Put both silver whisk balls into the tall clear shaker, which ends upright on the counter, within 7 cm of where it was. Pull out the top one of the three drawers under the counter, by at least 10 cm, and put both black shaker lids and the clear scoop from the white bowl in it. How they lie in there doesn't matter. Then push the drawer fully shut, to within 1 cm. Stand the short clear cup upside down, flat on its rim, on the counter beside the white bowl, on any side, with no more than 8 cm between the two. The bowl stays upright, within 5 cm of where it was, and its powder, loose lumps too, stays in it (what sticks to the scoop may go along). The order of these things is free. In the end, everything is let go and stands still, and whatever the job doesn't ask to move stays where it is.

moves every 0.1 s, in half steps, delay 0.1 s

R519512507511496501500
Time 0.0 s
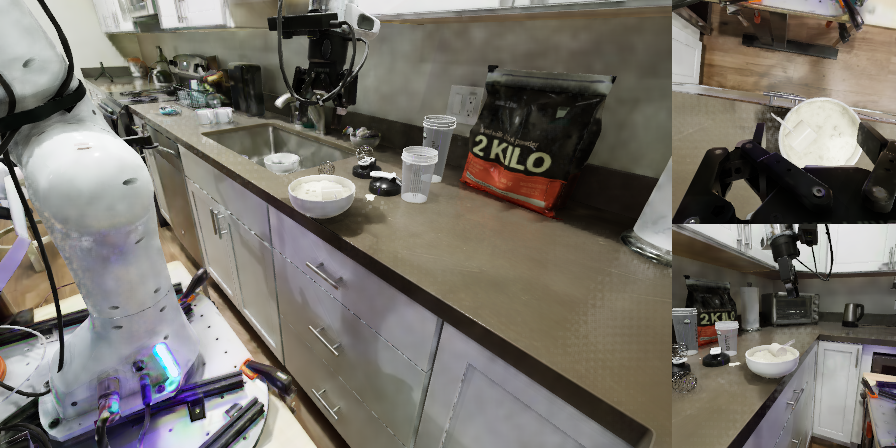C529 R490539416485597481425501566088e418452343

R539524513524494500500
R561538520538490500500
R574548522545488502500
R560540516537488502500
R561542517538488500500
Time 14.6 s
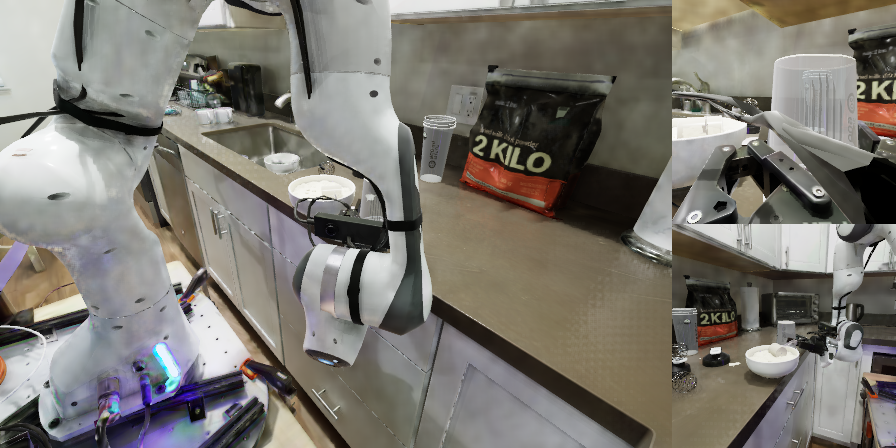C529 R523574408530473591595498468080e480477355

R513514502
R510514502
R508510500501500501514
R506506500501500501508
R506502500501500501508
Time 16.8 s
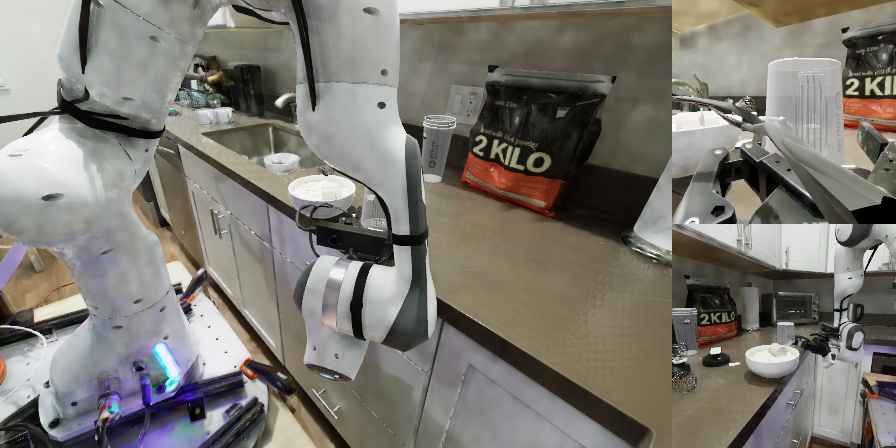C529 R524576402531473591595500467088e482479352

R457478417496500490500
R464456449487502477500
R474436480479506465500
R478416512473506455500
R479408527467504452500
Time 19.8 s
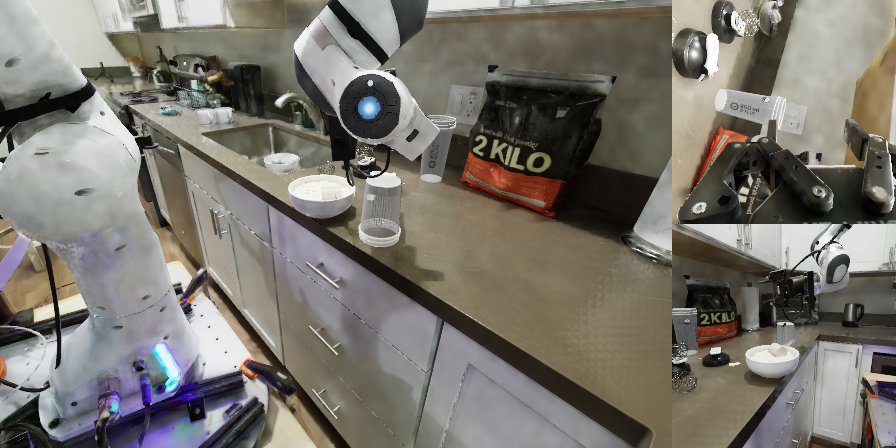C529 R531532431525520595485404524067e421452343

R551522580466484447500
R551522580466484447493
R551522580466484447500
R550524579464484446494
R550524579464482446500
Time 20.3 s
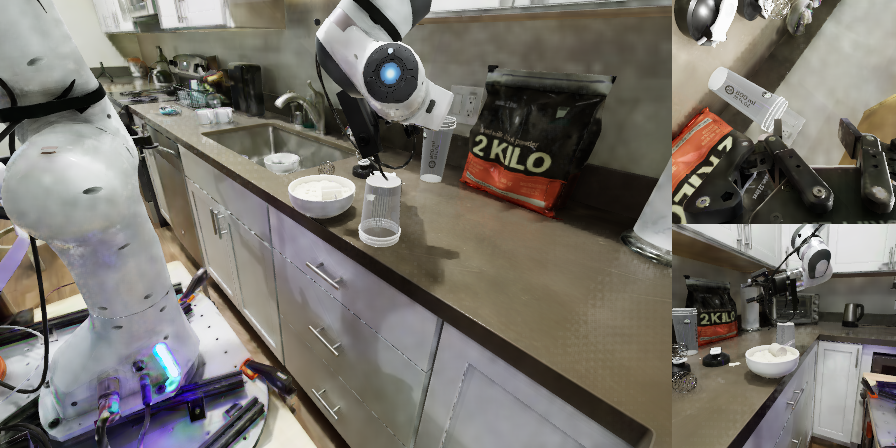C529 R538534445524530592457418538058e429452349

R550524579463482447492
R550524579463482447500
R551522580463482447494
R551522580464482446500
R551524580463480444494
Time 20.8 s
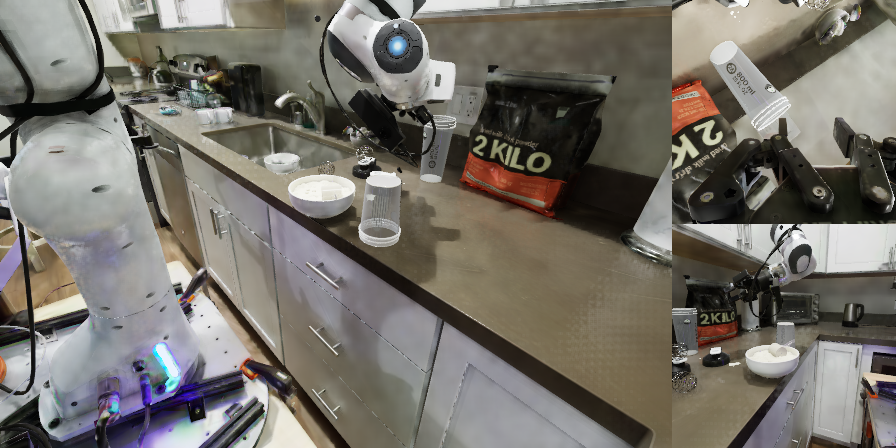C529 R544535458527540588434441547048e437454356

R553524579463480444500
R553524579462480446494
R553522576464482449500
R544518560472486458500
R541518554476486462500
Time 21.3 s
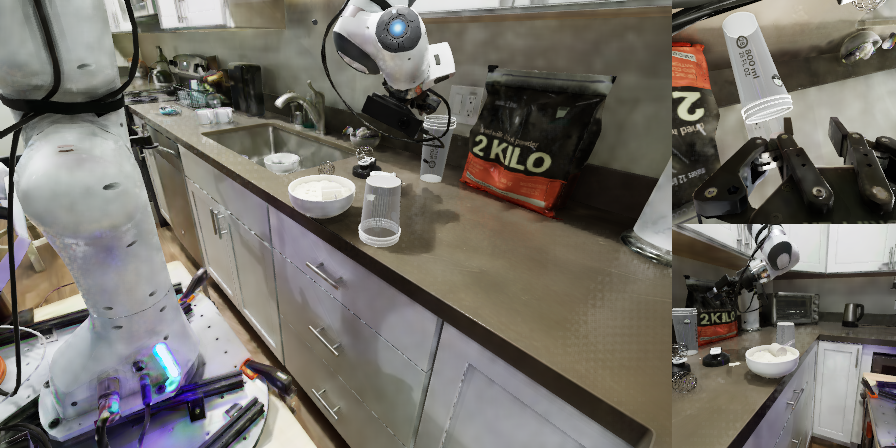C529 R550537471531548582417471548040e444457363

R539518546476488465500
R538516542478488466500
R532514538480490469500
R525512531483490475500
R523512528484490477493
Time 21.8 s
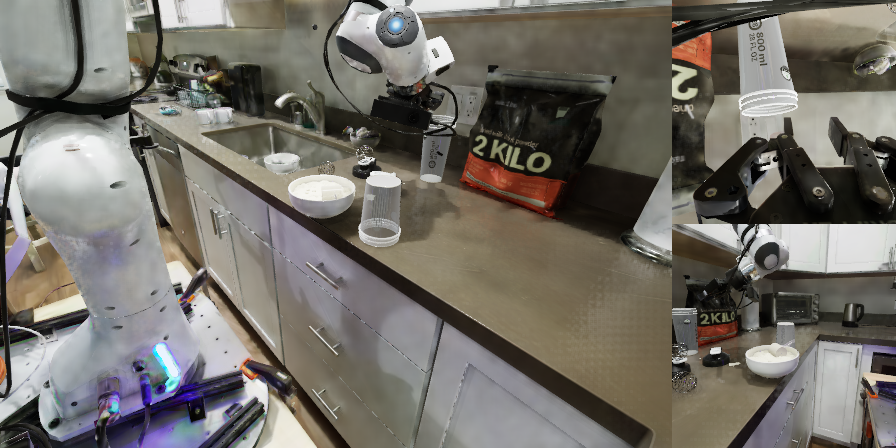C529 R555538478535550579412488547040e449460369

R521512524486492478493
R521512524486492478500
R520512525486492478500
R520512528484490477500
R519510524487492480500
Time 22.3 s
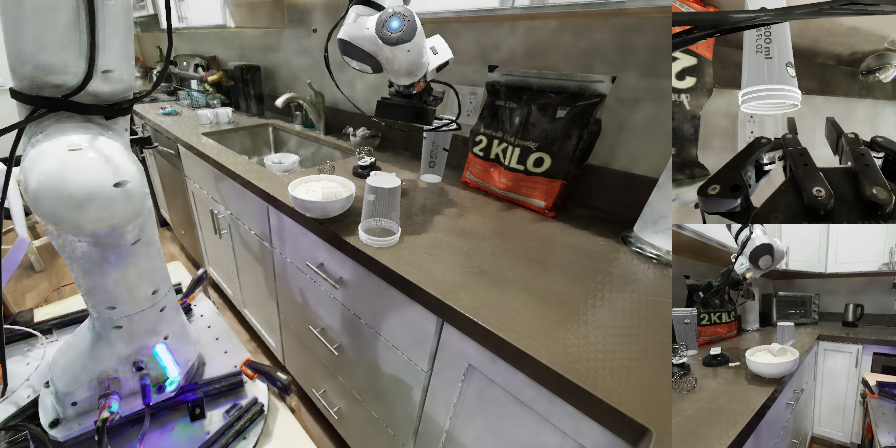C529 R556539481537551577411496545033e450462371

R516510518488494484500
R514510512491494487500
R512510508491494487500
R511510506492494488500
R511508506492494488500
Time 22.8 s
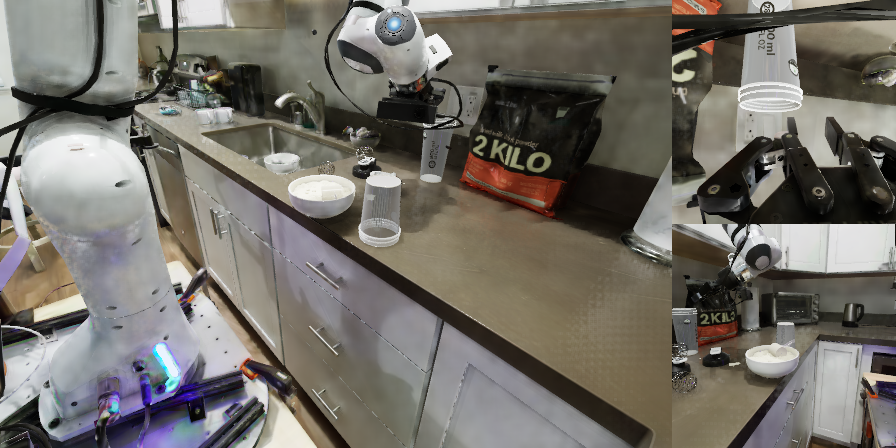C529 R557539482538552577410500544033e452463373

R508508506492496491500
R505506506495498494500
R503504506
hold
hold
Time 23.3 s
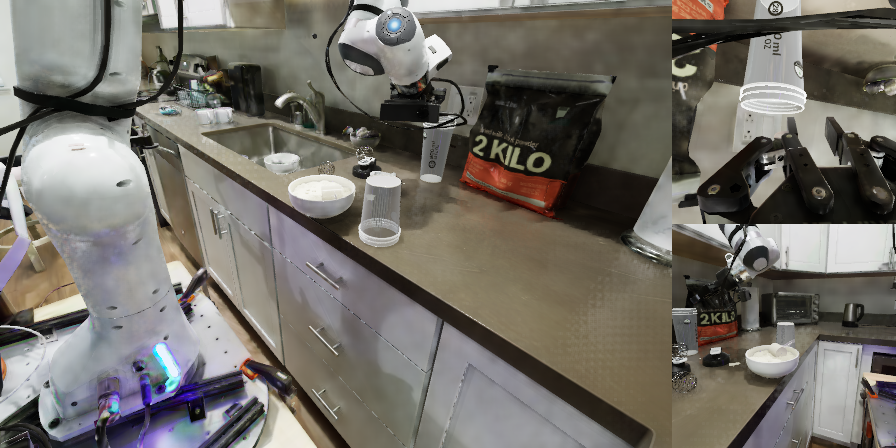C529 R558540484539553576410506542033e453464374

hold
R500498497
R499498496
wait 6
R509502525
R520506549
R532516574
R542530591
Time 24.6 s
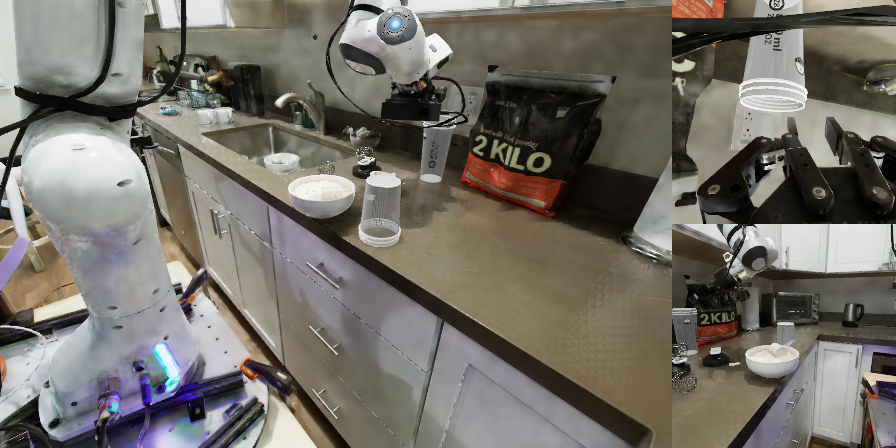C529 R559540486538553576409506542033e454465375

R540532574
R539546564
R538552554
R539556549
R536558548
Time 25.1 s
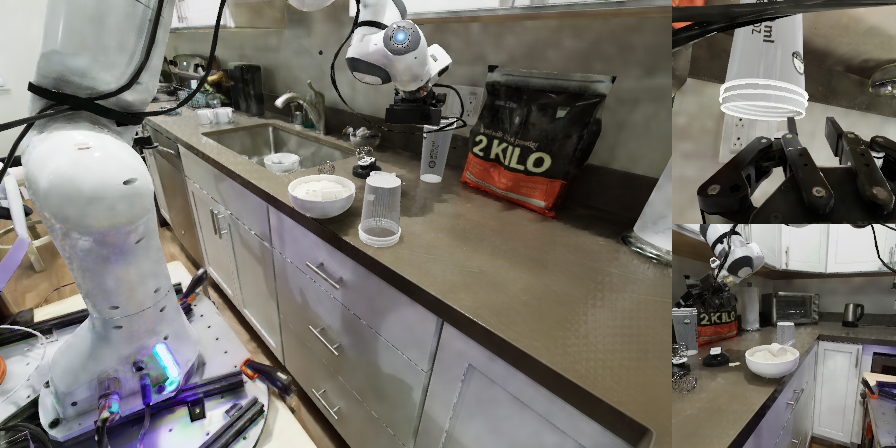C529 R563546497538553576409506541033e460472383

R529542538
R523526528
R516512518
R511506512
R508506509
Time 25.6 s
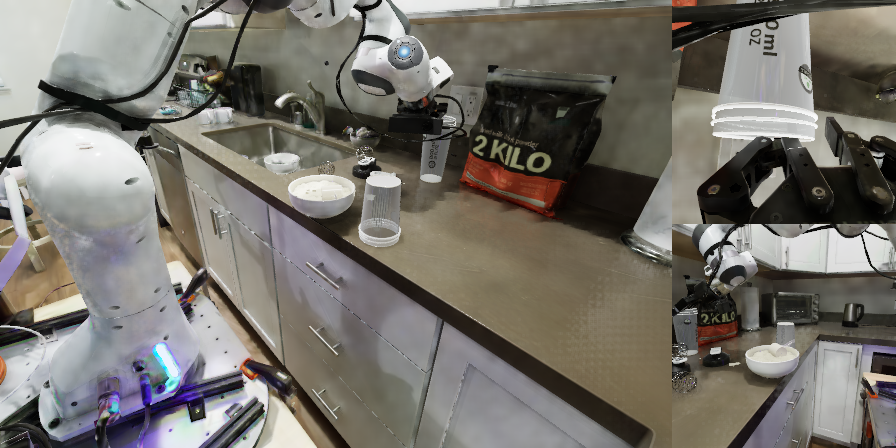C529 R567551501538553576409505542033e464477387

R505506506
R503506506
R500504503
R499502501500498500467
R499502499500498500467
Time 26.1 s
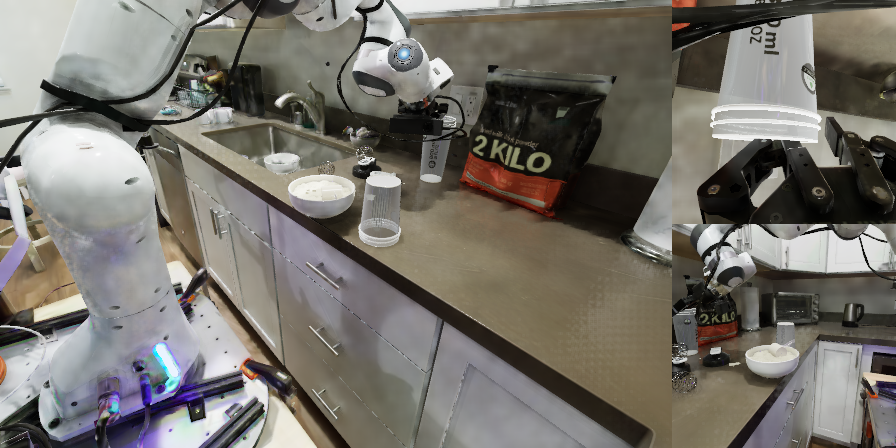C529 R567552502539553576410506543032e464479388

R499500499500498500471
R499500499500500500481
R499500499500500500489
R499502499500500500489
R499502499500500500489
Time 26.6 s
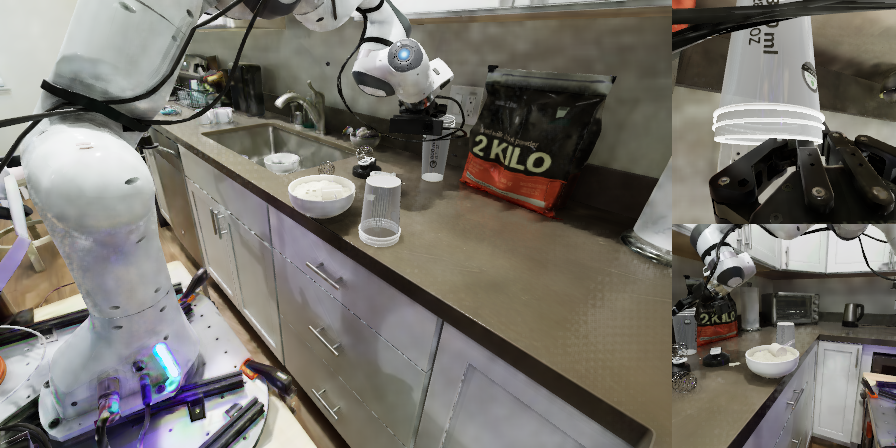C529 R567552502539553576410506542012e464479388

hold
hold
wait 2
R503484494504506510490
R506466495507514520490
R512460492513522532490
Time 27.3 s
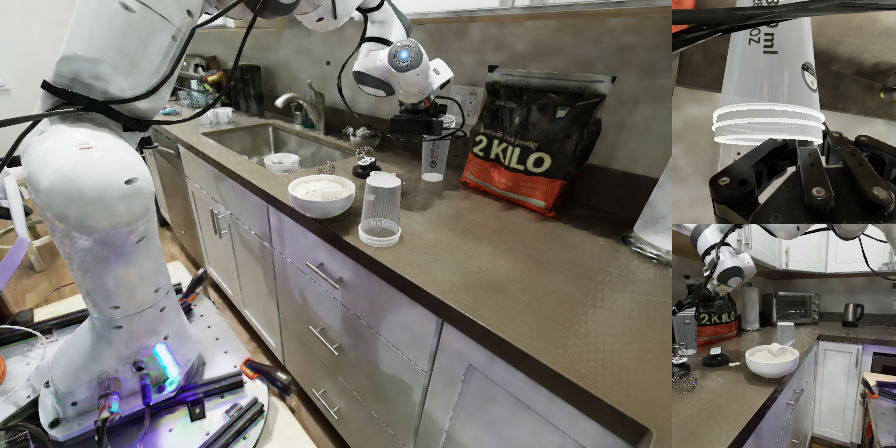C529 R568552502539553576410504544011e464479388

R513454491515528538490
R512458489518530541490
R509462492518532543490
R509470489518532543490
R511476488518534543490
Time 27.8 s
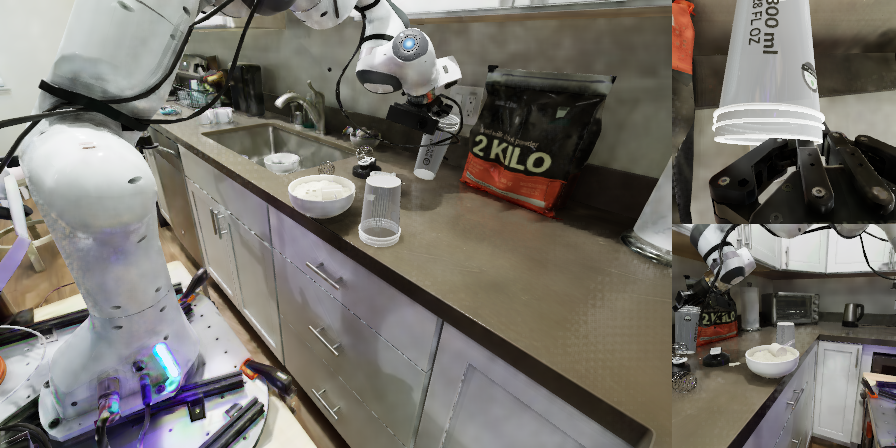C529 R572548500541555573422480559011e464478388

R511482485518534543490
R511488482518534543490
R511494479516534545490
R511498476516536545490
R511506474515536543490
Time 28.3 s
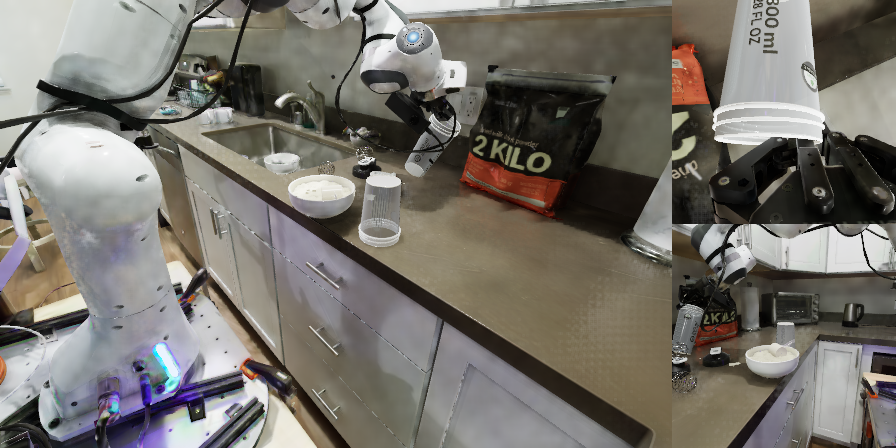C529 R575548497543557570445455570011e463478389

R510512472515538543490
R507518469515538543490
R507520466515538543490
R507522464515540540490
R510524461515540540490
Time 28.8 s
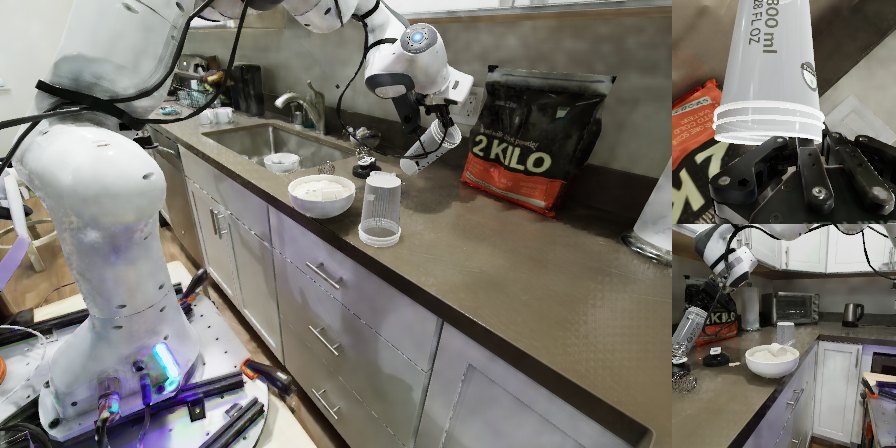C529 R579552491545561565476438574011e462479390

R509524459515542540490
R508526458515542540490
R505526455515542540490
R504528453515542538490
R502530452515544538490
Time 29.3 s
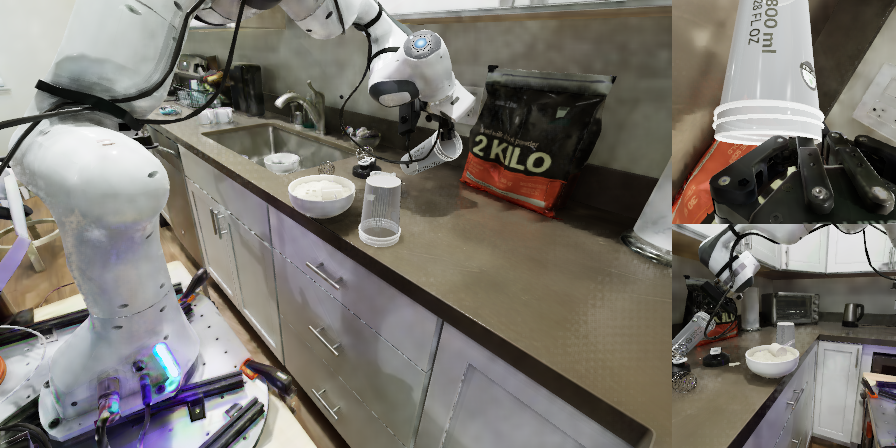C529 R582558483547565560511429569011e462479391

R501532450515544538490
R498534450515544538490
R497536449514546536490
R496538447515546535490
R494540446514548533490
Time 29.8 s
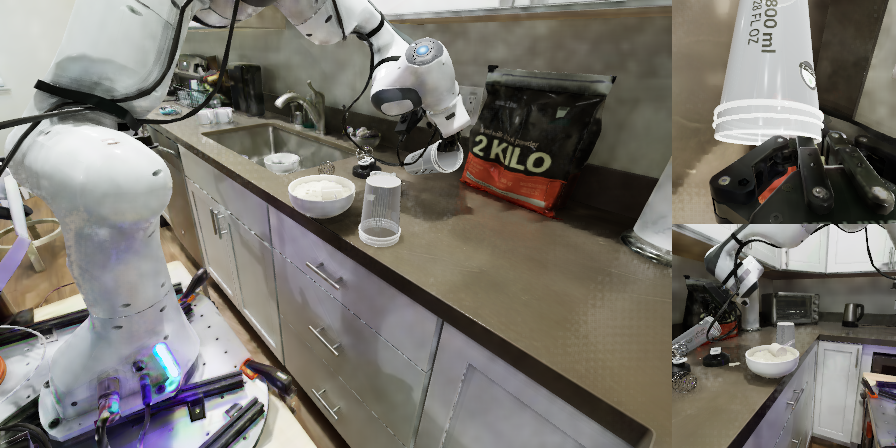C529 R584565474549569553544428554011e461479392

R493544447515546532490
R491544449516542529490
R492534461512532522490
R495534464512526516490
R496534469512522513490
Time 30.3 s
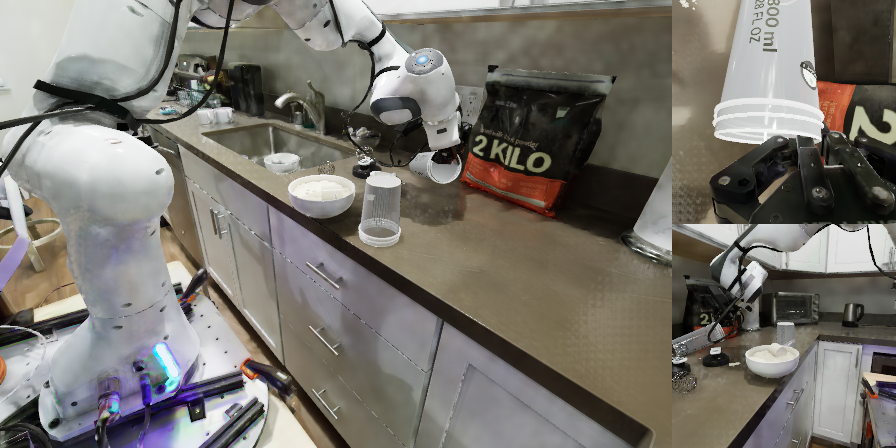C529 R583572467549572549566433534011e461479392

R497536470514520512490
R498530474509514510490
R500528479508510506490
R499526482507508505490
R498526483507506505490
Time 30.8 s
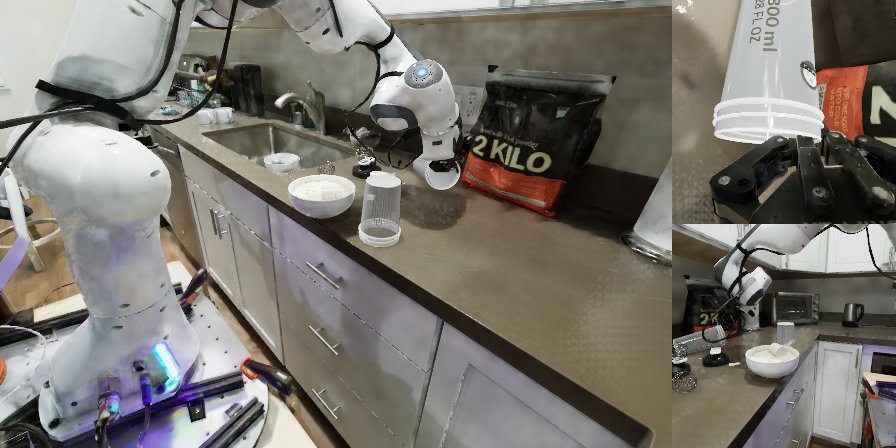C529 R583576463549571551574435520011e462480391

R499526484506506503490
R499526484506504503490
R502522487
R502516490
R503512492
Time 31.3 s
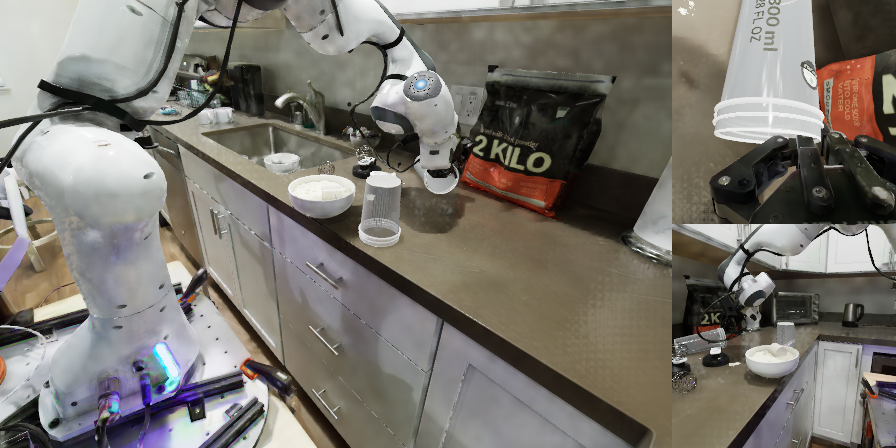C529 R582579462549570553576436514011e464480390

R503512492
R503512492
R503512492
R503512492
R503512492497500500523
R503510494497500500523
R503508494497500500523
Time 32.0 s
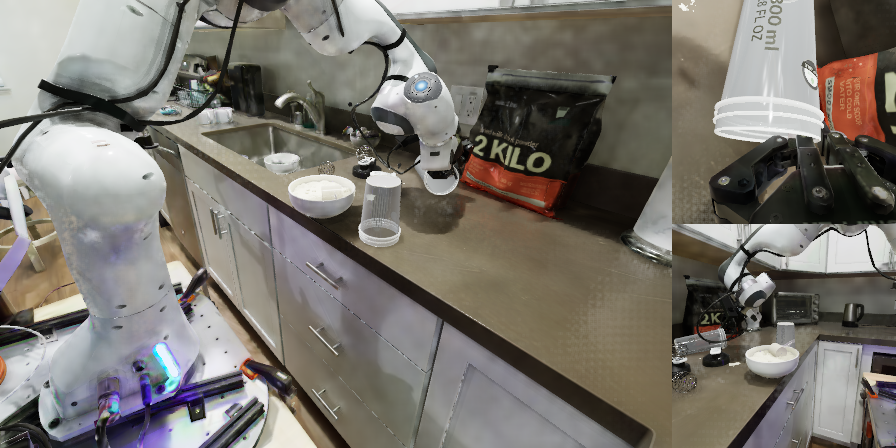C529 R582580461549570552576436515016e465480390

R501494504503502500512
R499476511
R501470513
R499474511
R495482507
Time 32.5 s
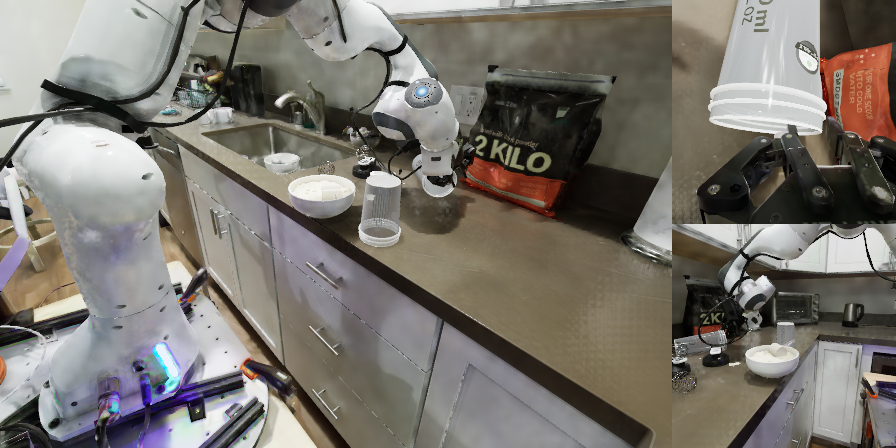C529 R583582460549571551575436516034e466481390

R493488504
R493496501
R493500498
R494504497
R494504497
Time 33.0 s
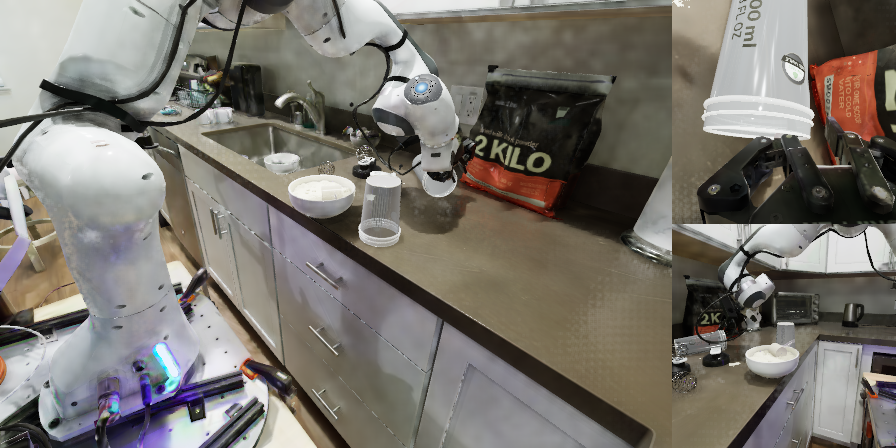C529 R583580462549569553575436514034e465481390

R494504497
R494504497
R497502497
hold
hold
hold
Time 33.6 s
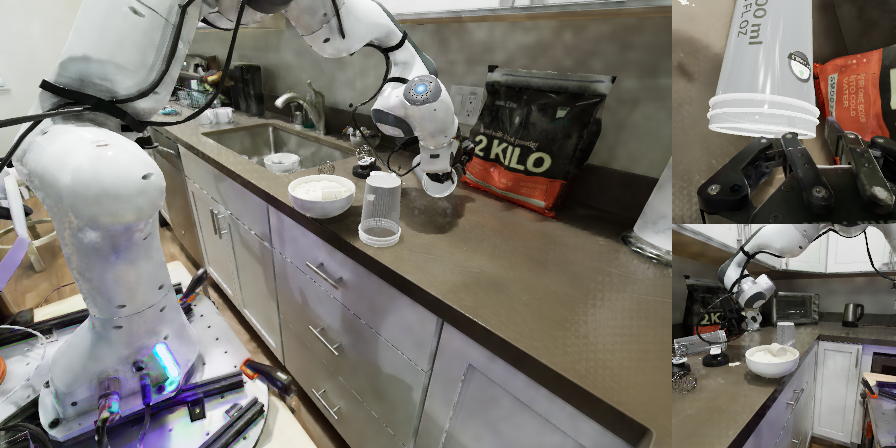C529 R583581461549570552576436514034e465480389

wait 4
R496490471
R491480443
R493480444
R475468439501498501500
R455462441503496506500
R442460445505494509500
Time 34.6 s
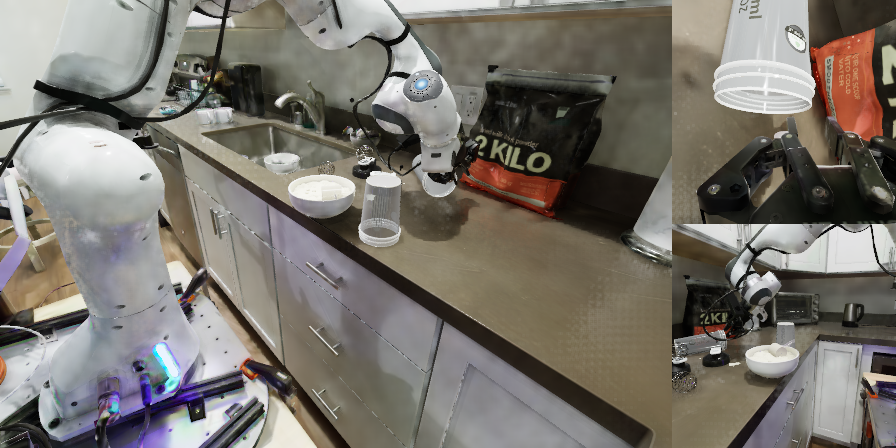C529 R582578453550570551576437512034e463476385

R426458457508494512500
R412456466509494516500
R404456474510494518500
R396458484510496520500
R390460489512496522500
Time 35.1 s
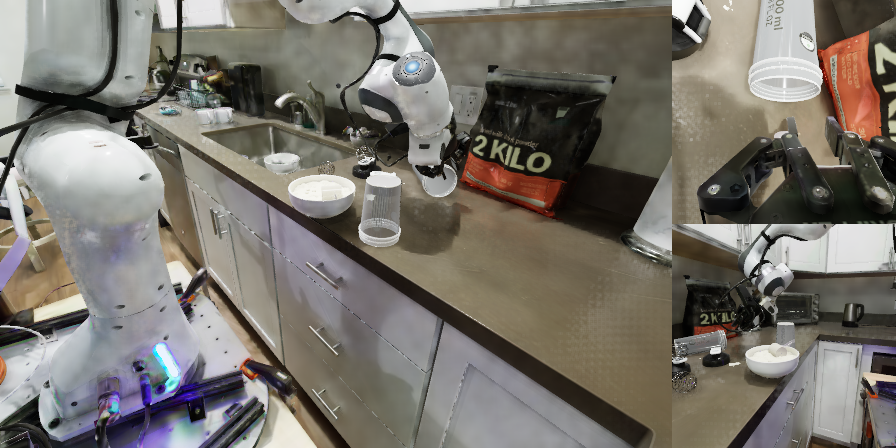C529 R570571446545571554581442510034e455466376

R390462495512496522500
R388470504513496523506
R390476513512498525506
R391480520512498525500
R397488529510498523506
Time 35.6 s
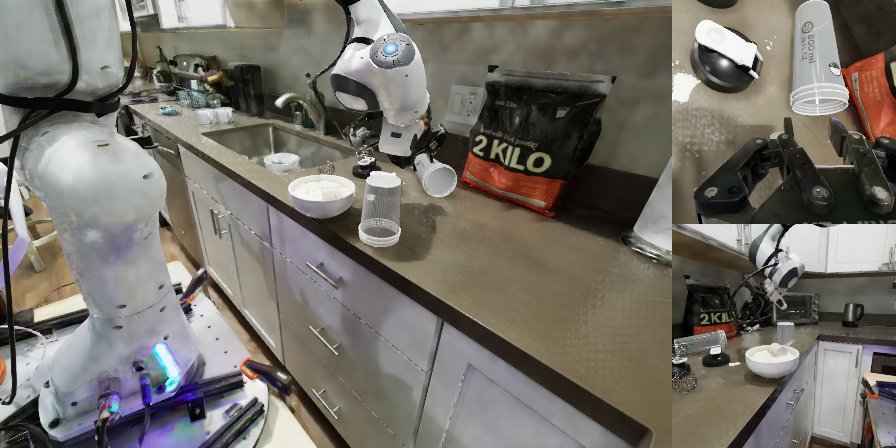C529 R551566446536573559588452506040e445458367

R399494535510498523506
R403498539510498523505
R409502545509500522507
R413504549509500522507
R417506554509500522507
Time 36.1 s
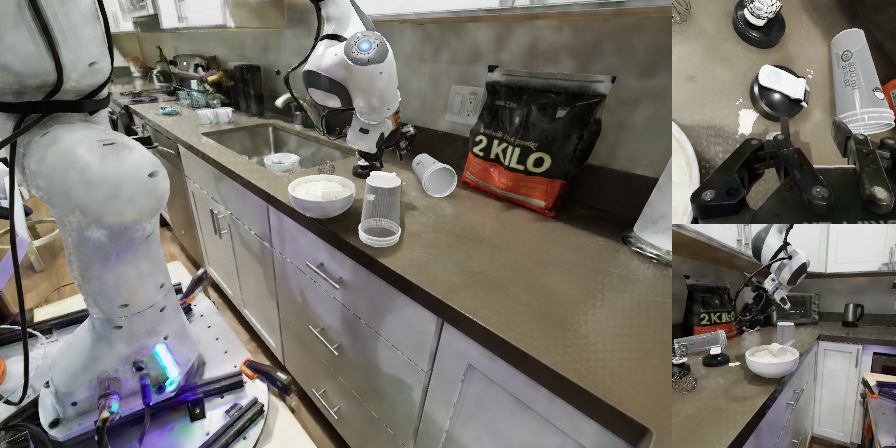C529 R532567452526574563593464504050e439456363

R419508557510502523507
R422508560510502523507
R423510561510502523505
R426510564510502523507
R427512566509502522507
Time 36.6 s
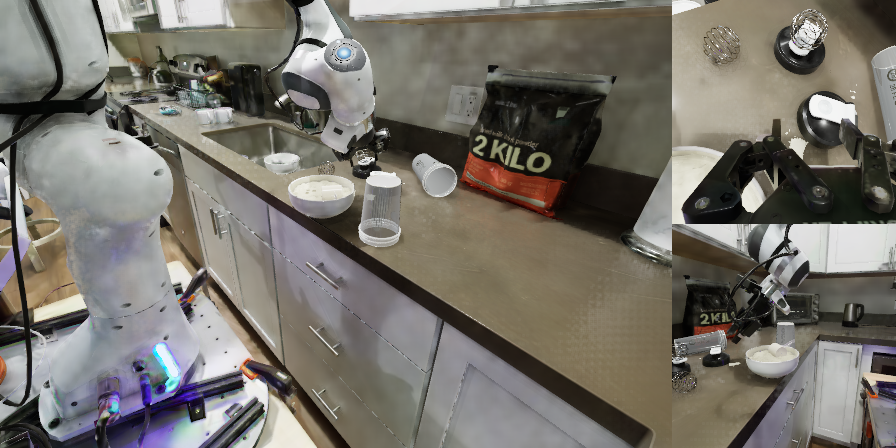C529 R516570462516574565597477502061e436455363

R429514567509502522505
R429518567509502522508
R437520565509502522508
R446520560507502520505
R460518555506502516500
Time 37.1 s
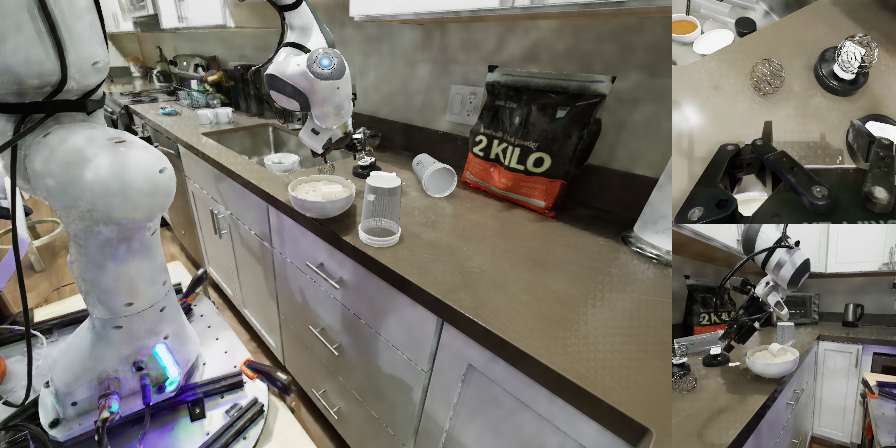C529 R501573471508572569599489501076e435456365

R477512546505502512500
R485508543507502510504
R491506543505502509500
R492504542505502509500
R494504544505502509500
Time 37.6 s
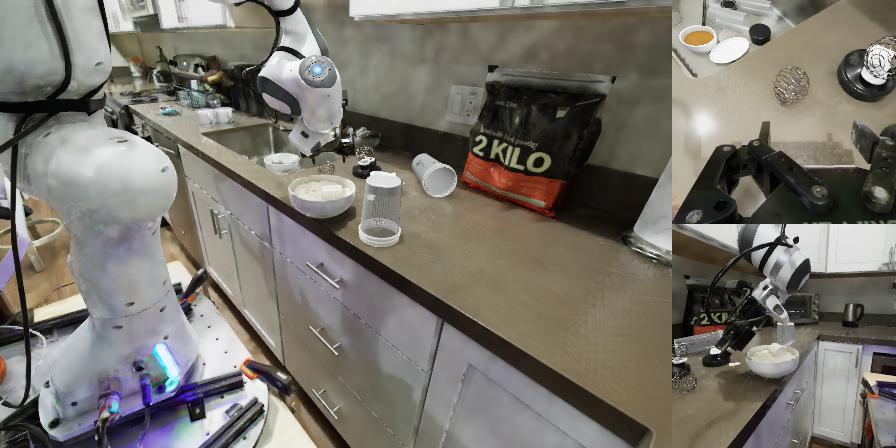C529 R494575475504572570600495500080e435456367

R494504541505502509500
R495504539504502507500
R495504539504502507500
R498504540505502506500
R501502537505502506500
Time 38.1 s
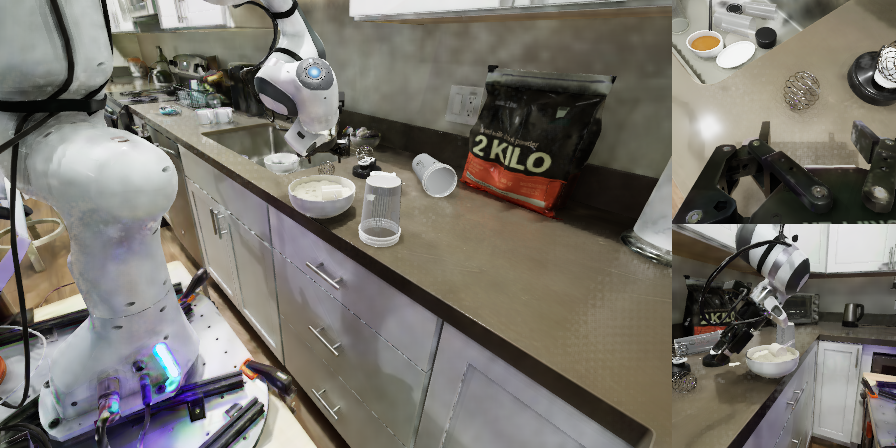C529 R491576477502571570600498500080e435456368

R505502533504502504500
R510502529
R511500527
R511500527
R511500527
R512502525
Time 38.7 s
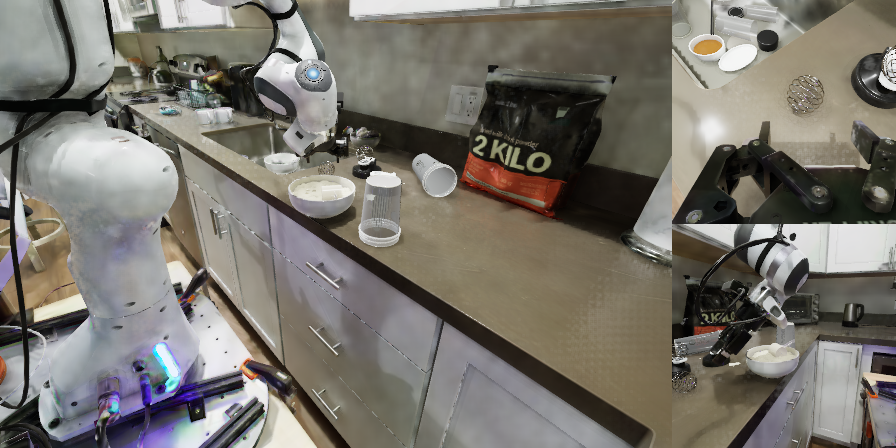C529 R490576479501571571600499499080e435457369

R508504517
R505502509
R504500502
hold
R502496496
